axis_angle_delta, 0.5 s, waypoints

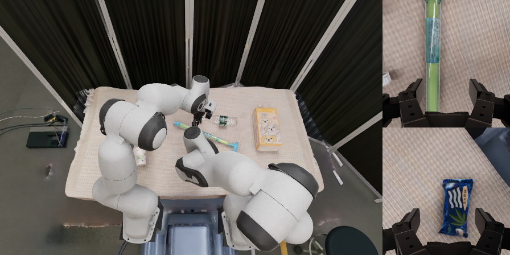R 213 -40 109, -8 -16 -98, -85 53 -1, 68. L 456 -13 114, -18 0 -98, -93 32 17, 56. Camera -163 -2 1200, 48 2 -87, 6 -100 1

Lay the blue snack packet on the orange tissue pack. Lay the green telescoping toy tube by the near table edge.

right position: -0.9 2.1 -2.2; rotation: -0.15 0.34 -0.93 3.9; gripper: 6.8
left position: 1.5 -2.6 -2.0; rotation: 0.54 0.52 -0.66 1.3
